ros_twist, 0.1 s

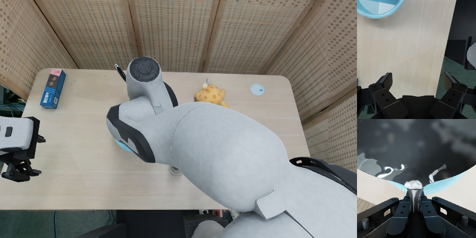R 528 -33 206, 25 15 -96, -49 87 1, 2. L 329 249 319, -1 -3 -100, -100 -1 1, 85. Camera 162 -103 883, 38 -10 -92, -13 -99 5

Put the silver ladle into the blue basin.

right_twist: {linear: {x: -0.003, y: 0.081, z: -0.026}, angular: {x: 0.04, y: -0.08, z: 0.17}}
right_gripper: {position: 0.000}
left_twist: {linear: {x: 0.000, y: 0.000, z: 0.000}, angular: {x: 0.00, y: 0.00, z: 0.00}}
left_gripper: {position: 0.085}
